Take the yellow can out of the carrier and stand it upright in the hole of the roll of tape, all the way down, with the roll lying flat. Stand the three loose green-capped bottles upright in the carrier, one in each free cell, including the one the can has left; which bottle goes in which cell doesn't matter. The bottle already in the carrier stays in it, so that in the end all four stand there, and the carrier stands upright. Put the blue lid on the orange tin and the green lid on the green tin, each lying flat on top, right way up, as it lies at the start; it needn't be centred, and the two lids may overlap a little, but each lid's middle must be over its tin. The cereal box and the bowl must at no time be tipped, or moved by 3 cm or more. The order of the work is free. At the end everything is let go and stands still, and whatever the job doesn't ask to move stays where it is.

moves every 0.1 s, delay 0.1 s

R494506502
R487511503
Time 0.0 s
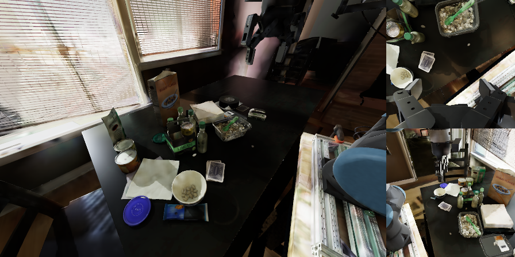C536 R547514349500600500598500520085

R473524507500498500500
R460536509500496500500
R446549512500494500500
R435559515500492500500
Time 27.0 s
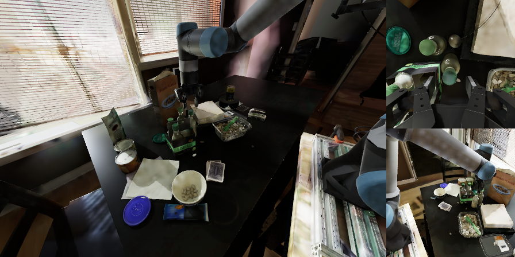C536 R493566390500600499590500543047

R500528498
R500520498
R500512498
R500507498
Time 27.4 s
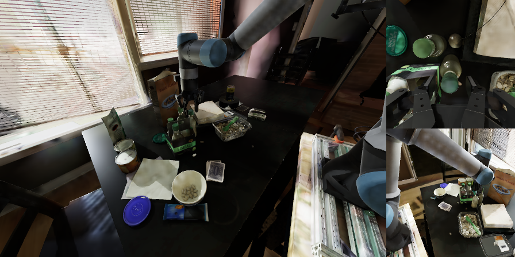C536 R493572389500600499590500543047

R500504498501500500460
R500502499501500500460
R500501499500500500460
hold
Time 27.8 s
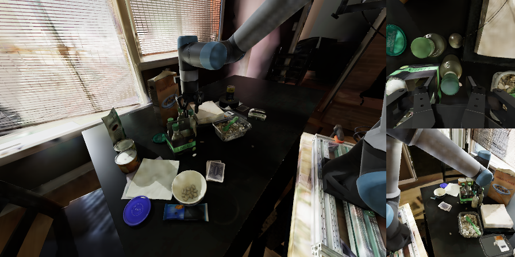C536 R493574389500600500590500543041

R500499500500500500464
R500499500500500500475
R500499500500500500475
R500499500500500500475
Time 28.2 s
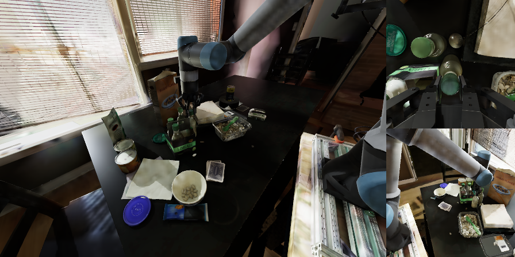C536 R493574389500600500590500543025

R500491500
R500482500
R500463500
R499445501
R499426501
R499413501
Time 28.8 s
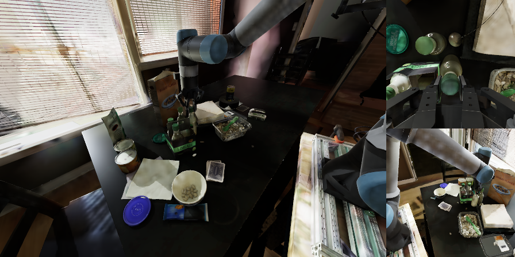C536 R493568389500600499590500543025

R501413498
R503418494
R509436481
R516452469
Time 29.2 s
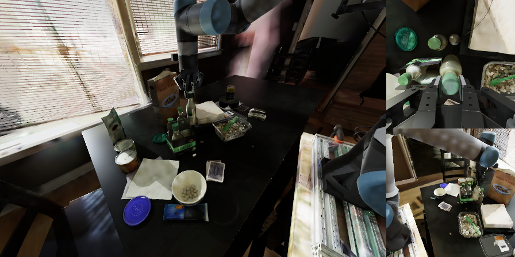C536 R493549388500600499590500543025

R523469454
R529480443
R521489442
R511494444
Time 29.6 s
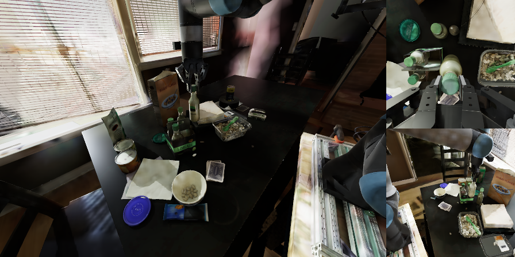C536 R498540378500600499590500543025

R490498454
R471500463
R465501474
R463501481
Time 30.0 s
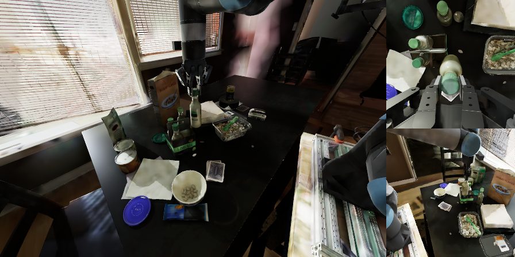C536 R497540366500600499590500543025

R472500489
R481500494
R489499498
R494499500
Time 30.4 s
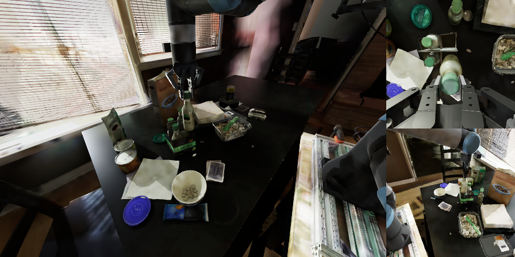C536 R491541363500600499590500543025

R496498501
R497498501
R498498501
R499498501
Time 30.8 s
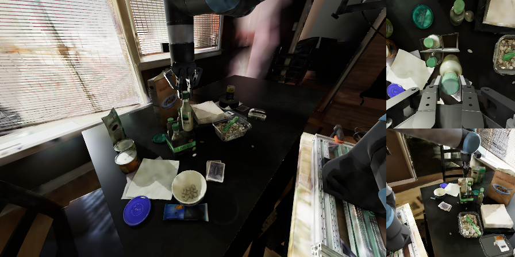C536 R489541362500600500590500543025

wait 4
R500506501
R498511503
R498516502
R499520502
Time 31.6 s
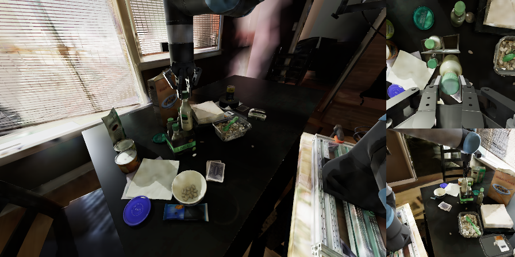C536 R489541363499600500590500543025

R500522501
R501524500
R501530500
R502536500
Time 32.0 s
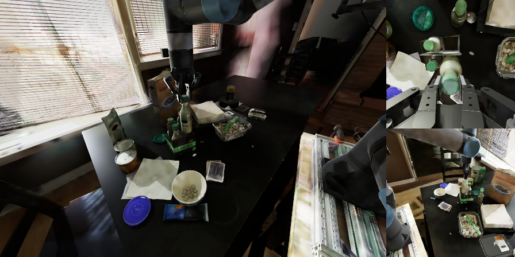C536 R488545363499600500590501543025

R502550500
R502561499
R502564499
R502564499
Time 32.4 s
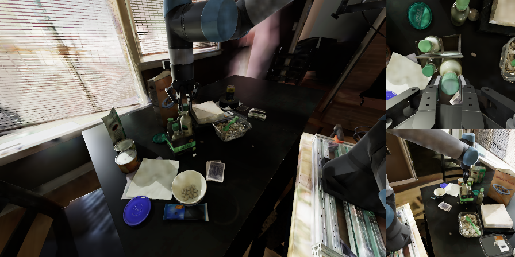C536 R488556363499600500590501543025

R502554499
R502545499
R502531499
R502520499
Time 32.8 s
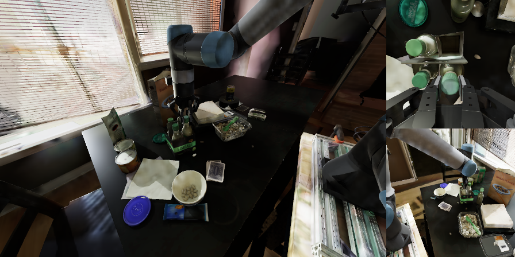C536 R488569363499600500590501543025

R502512499500500499514
R502507499500500499513
R502504499500500499513
R501502499500500499513
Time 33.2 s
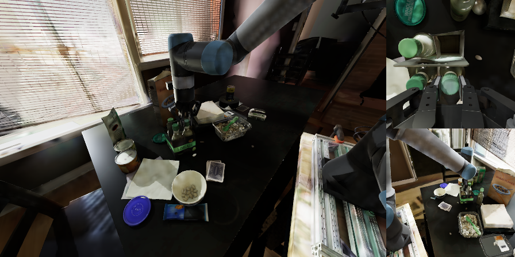C536 R489573363500600500590500543026

R501500499500500500511
hold
hold
R500498500
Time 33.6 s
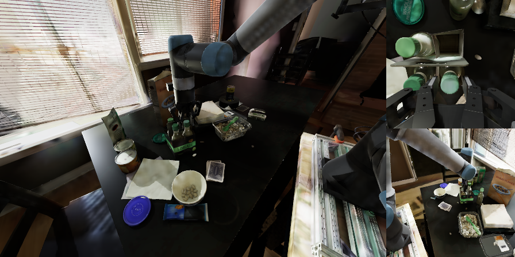C536 R489573363500600500590500543038

R499498500
R499497501
R499497501
R499498501
R499498501
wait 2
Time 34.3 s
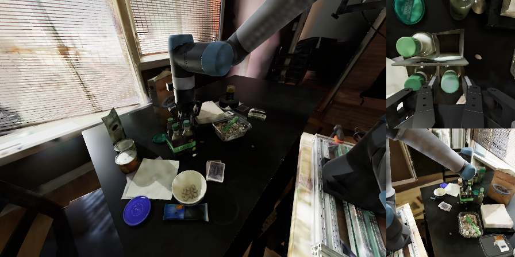C536 R489573363500600500590500543038

hold
R500491500
R500482500
R500469503
R499459506
R495464520
R491472533
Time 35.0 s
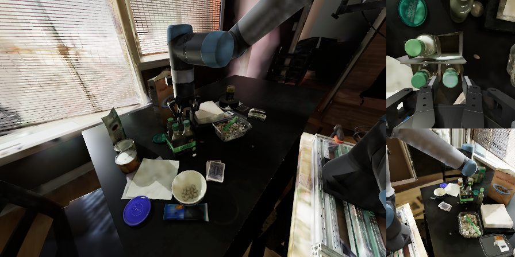C536 R489568364500600500590500543038

R484486555499500500506
R479497573499500500506
R477506581499500499509
R477511584499500499509
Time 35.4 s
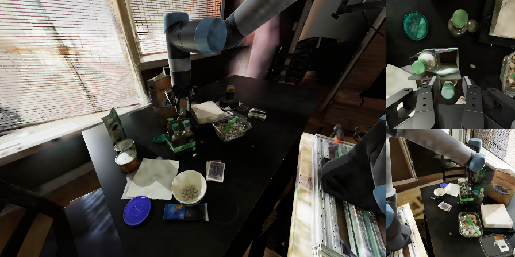C536 R485561375499600500590500543040

R481512571500500499506
R485511558
R490510538
R494508523
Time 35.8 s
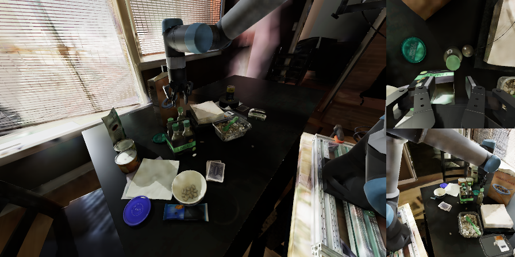C536 R480562393500600500590500543047

R497507512
R499506506
R501505503
R501505502
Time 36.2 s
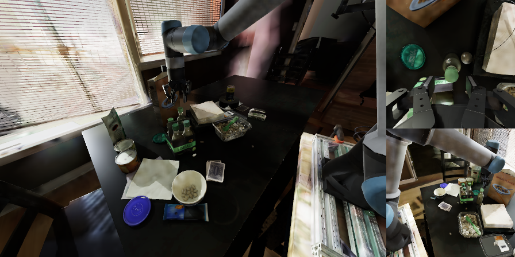C536 R478563397500600500590500543048

R501505501
R501504500
R501502500
hold
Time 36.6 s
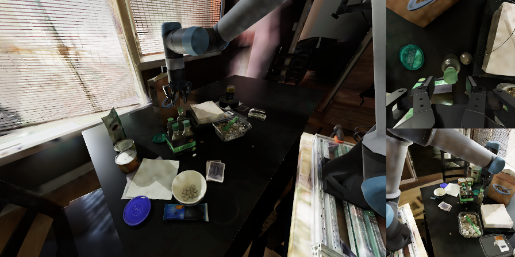C536 R479564398500600500590500543048

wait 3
R500510498
R500520497
R500528498
R500534498
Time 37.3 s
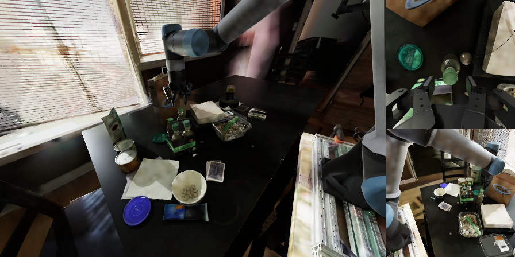C536 R479566398500600500590500543048

R500527498
R500519498
R500511499
R499506499
